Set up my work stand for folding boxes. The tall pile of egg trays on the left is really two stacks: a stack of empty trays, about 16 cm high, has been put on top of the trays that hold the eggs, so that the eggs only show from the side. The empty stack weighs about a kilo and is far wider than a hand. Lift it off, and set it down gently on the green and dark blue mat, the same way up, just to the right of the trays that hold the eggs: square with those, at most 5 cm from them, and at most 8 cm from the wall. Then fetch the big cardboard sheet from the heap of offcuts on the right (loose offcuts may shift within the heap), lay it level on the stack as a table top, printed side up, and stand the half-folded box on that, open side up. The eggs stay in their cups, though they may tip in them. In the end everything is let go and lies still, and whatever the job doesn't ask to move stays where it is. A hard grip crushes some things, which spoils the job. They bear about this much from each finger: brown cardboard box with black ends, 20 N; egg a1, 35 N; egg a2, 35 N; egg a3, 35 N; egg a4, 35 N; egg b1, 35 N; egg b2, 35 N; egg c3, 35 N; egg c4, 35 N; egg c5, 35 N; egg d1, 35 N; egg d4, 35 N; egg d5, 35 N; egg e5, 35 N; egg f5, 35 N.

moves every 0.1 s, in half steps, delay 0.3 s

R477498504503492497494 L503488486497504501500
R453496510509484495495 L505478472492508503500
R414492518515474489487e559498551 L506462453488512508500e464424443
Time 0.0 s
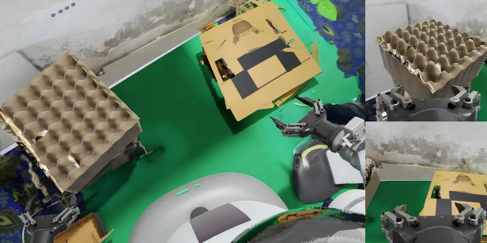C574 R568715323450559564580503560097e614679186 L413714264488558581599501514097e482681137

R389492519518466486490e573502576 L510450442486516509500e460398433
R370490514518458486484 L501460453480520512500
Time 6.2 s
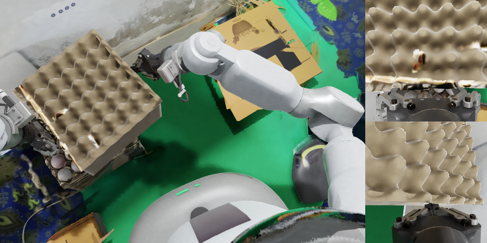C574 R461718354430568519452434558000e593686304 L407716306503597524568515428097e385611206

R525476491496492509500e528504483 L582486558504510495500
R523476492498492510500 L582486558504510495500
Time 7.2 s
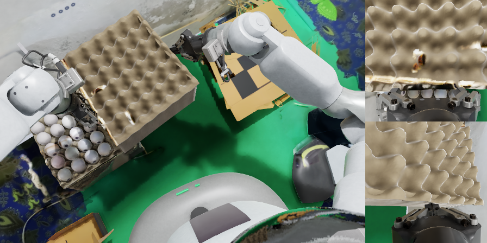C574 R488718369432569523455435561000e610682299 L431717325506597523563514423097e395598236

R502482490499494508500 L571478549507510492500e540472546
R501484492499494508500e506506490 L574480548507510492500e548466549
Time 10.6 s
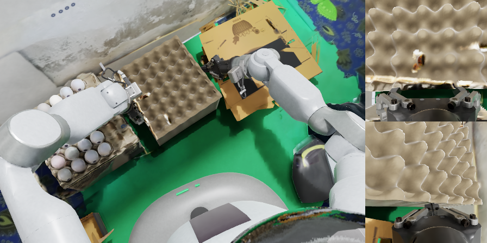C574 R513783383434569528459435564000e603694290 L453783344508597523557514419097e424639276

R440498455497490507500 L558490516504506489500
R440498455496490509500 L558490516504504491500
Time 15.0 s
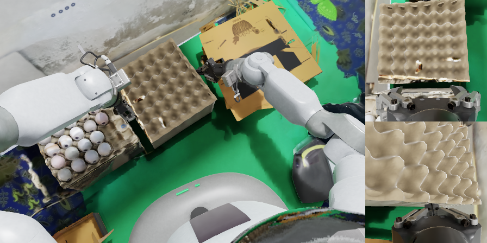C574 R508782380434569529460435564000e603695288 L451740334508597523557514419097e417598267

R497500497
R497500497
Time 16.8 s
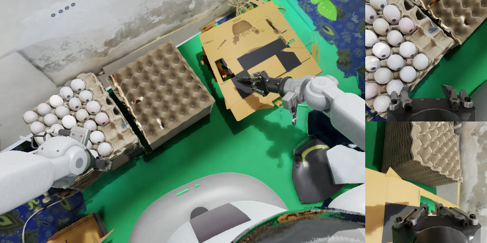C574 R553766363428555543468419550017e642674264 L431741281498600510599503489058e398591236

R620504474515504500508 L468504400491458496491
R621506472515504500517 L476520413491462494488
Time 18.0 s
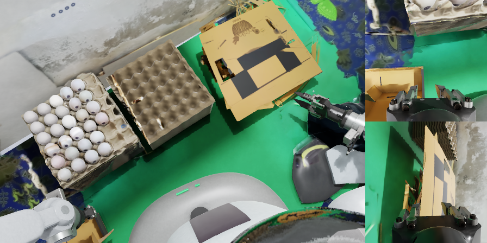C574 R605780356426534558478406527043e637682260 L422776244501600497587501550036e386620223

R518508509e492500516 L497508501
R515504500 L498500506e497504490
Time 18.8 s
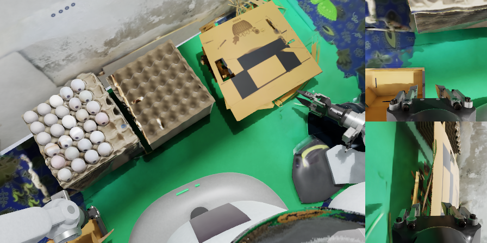C574 R608785358427533560479406527043e628688269 L421782244501600496586501551036e386626226

hold
hold
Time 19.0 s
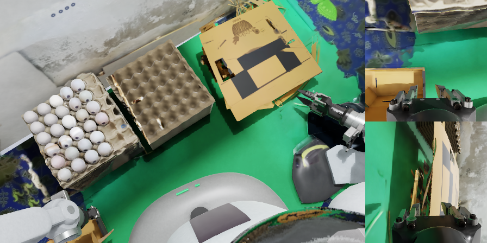C574 R609785359427533560479406526043e629688269 L421782244501600496586501551036e386626226

hold
R487500527501508498500
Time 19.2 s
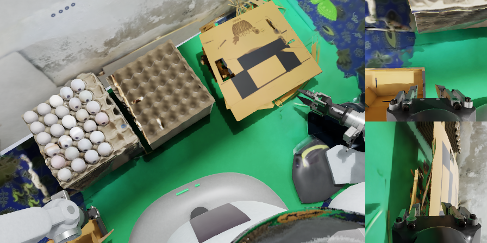C574 R609785359427533560478406526043e629688268 L421782244501600496586501551036e386626226

R473500554501514498500
R470490538501508503500
R471502536
R472520545
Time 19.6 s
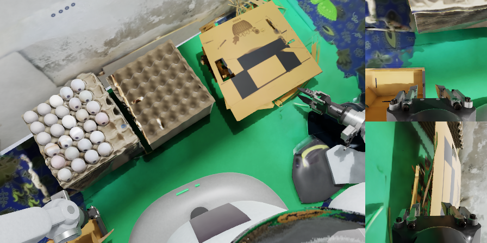C574 R607786364432535564478407528043e630687267 L421782244501600496586501551036e386626226

R468514543
R480514522
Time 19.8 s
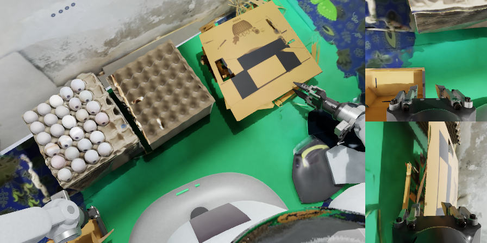C574 R605785367432535565479406528043e628688269 L421782244501600496586501551036e386626226

R493482506502496505486
R497448503507492509486e513482510
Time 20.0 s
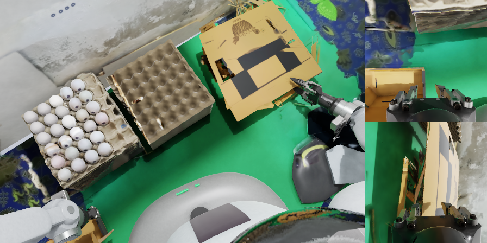C574 R601786373432533565480406527043e623690273 L421782244501600496586501551036e386626226

R504446501506496511475
R501450498506498513482
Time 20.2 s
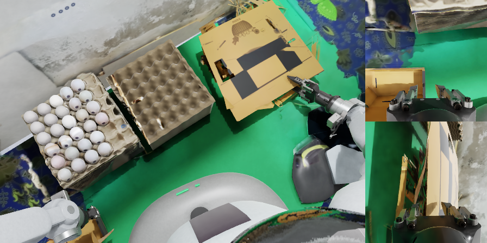C574 R600785374430532564481405526039e622690275 L421782244501600496586501551036e386626226

R497454497502500516475
R499448502504500517483
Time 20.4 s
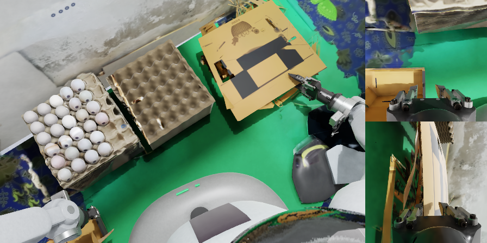C574 R601778375429527564484404523025e624689275 L421782244501600496586501551036e386626226

R499462502503500510492
R500488496
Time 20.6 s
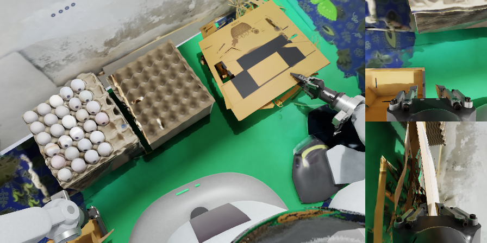C574 R600774374427522565490403522008e626688274 L421782244501600496586501551036e386626226

R474470479512500507500
R450452463525500512500e528486466
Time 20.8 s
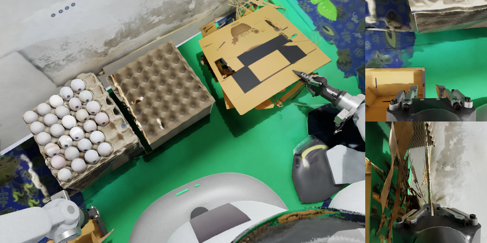C574 R600770375427518565494402520004e628687273 L421782244501600496586501551036e386626226

R433448452528498515496e521492468
R431452447527496513496
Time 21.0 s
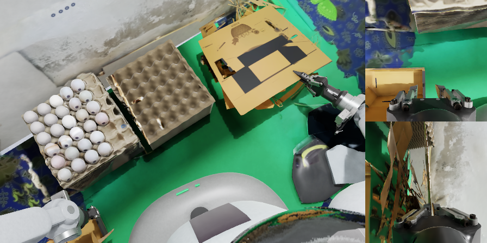C574 R599767374427515566495402517004e630686270 L421782244501600496586501551036e386626226

R459472467516498508496
R484488492504500506496
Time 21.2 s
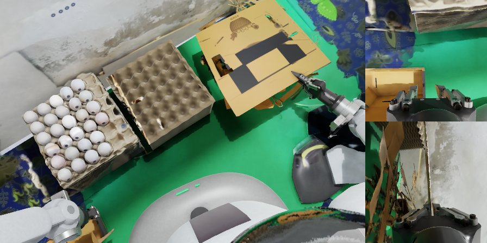C574 R593762370426504567500400506004e632685267 L421782244501600496586501551036e386626226

R499494502
R499496502
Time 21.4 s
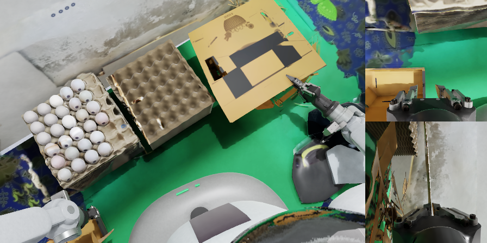C574 R588759365426498567503400500004e633685265 L421782244501600496586501551036e386626226

hold
hold
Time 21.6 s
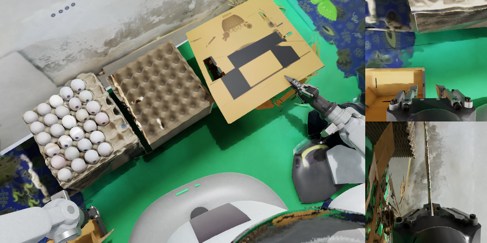C574 R588758366426497567503400499004e633685264 L421782244501600496586501551036e386626226

R471500491500498500496
R445504481
R404504467500494500496
R377504463
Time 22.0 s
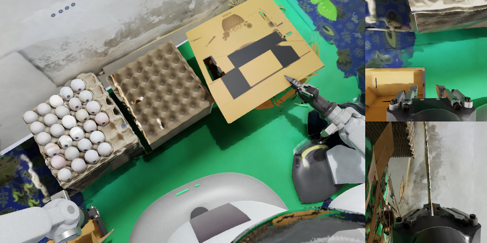C574 R586759365426497567503400499004e633685264 L421782244501600496586501551036e386626226

R362500459500494504496
R360500456500494504496
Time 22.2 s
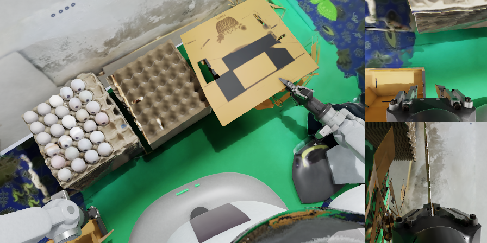C574 R578760362425498566501400499004e634685262 L421782244501600496586501551036e386626226

R362504457
R361504454499494504496
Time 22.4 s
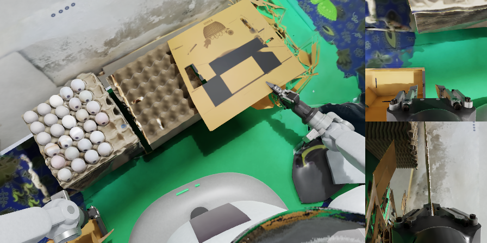C574 R565760359424498565502400499004e634686260 L421782244501600496586501551036e386626226

R364506453499494504496
R369506457e458542475
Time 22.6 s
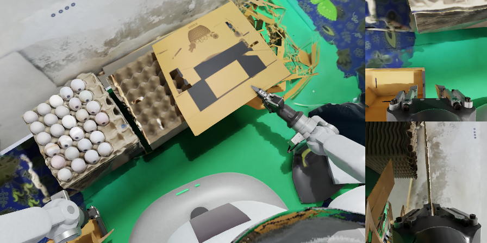C574 R552761355424498565502400498004e632689258 L421782244501600496586501551036e386626226

R395520461e451544477
R425534466
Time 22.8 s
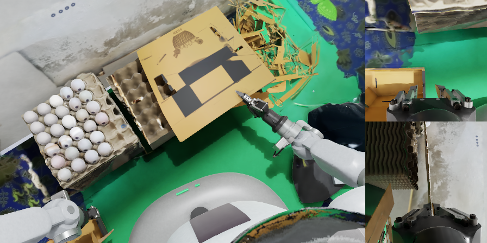C574 R538762350423498563502400499004e628692256 L421782244501600496586501551036e386626226

R457544477
R472542483
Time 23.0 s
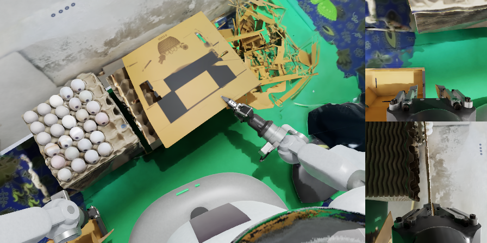C574 R527764346422497562503400499004e624696254 L421782244501600496586501551036e386626226

R488532493
R494522498
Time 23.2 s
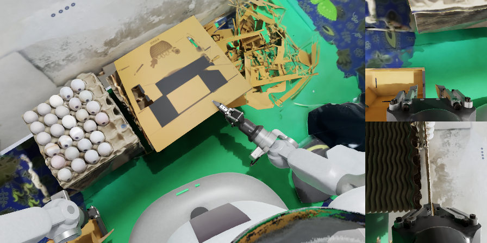C574 R522768344422497563503400499004e620699253 L421782244501600496586501551036e386626226

R498510499
R497506497
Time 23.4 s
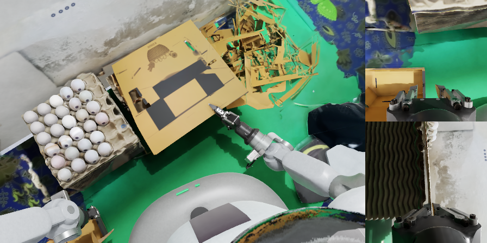C574 R521771343422497563503400499004e617701253 L421782244501600496586501551036e386626226

R497504497
R497504497
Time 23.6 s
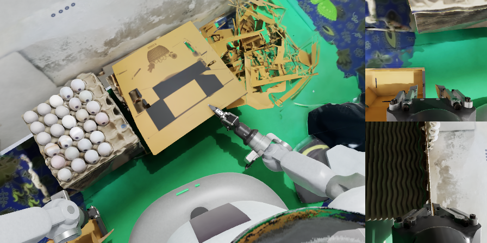C574 R521772343422496563504400499004e616702253 L421782244501600496586501551036e386626226

R497504497
R497504497
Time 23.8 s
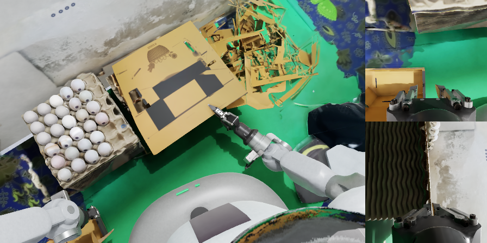C574 R521772343422496563504400499004e616702254 L421782244501600496586501551036e387627227

R497504497
R499504497
R499504497
R499504497
R499502497500498500514 L501530498
R497500497500498500514 L501560496
R499498497500500500511 L499558497
R501494503 L497550501500498500493
R503494503 L499552502500498500493
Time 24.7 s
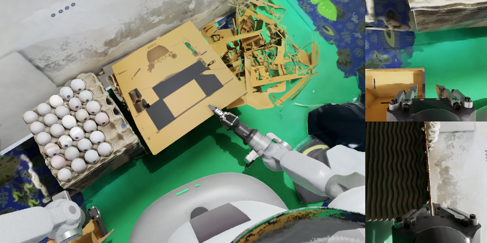C574 R520773343422497562503400499014e615702254 L421788243502600496586501551036e387630229

R528496489502496501500 L498554499499500502488
R553496475502494501500 L497552501500500500491e524538544
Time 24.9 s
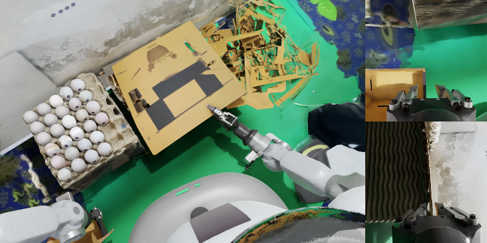C574 R520773342421497562503400499017e615702254 L421793243502600496586500551034e389635232

R570504469501492498500 L499534502500500500478e521522540
R568504469501492498500 L494516500499500502482
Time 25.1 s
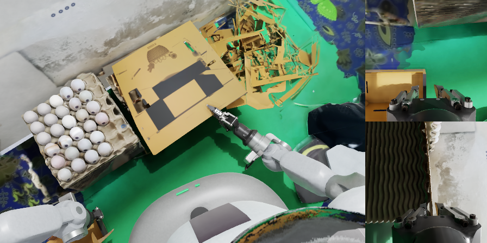C574 R521772342421496561505400499017e617701253 L421799243501600496586501551027e390639235

R568486486498496495500 L498506499500500500490
R567470498495498491500
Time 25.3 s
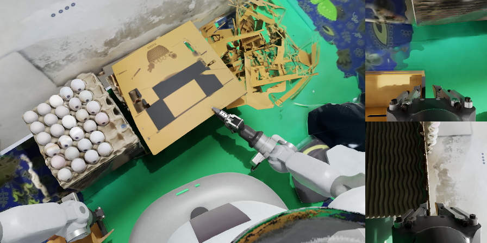C574 R528772338419496558504400499017e620699253 L421803243502600496586501551015e392642238

R548462510 Le511498526
R550450520498498495500 L500464500e500464515
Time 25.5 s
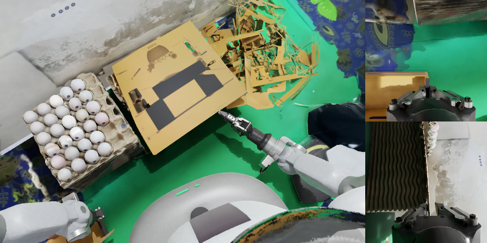C574 R534772335418498557502400500017e625696253 L421803243501600496586501551006e393642239

R563438520495498491500 L500426500500502500506
R577424528496500488500 L504408500
